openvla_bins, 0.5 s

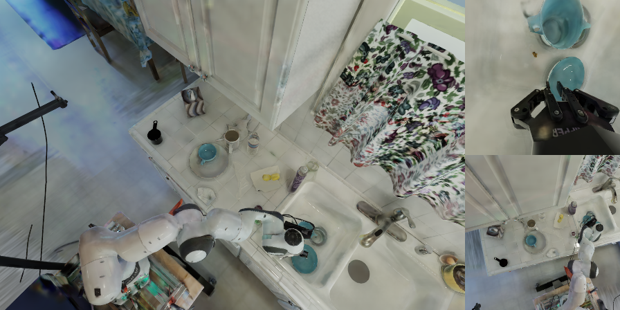R 325 511 1271, 22 52 82, 88 25 -40, 24. Camera 1438, 0 -45 -89

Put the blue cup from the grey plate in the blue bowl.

124 84 50 128 124 123 86
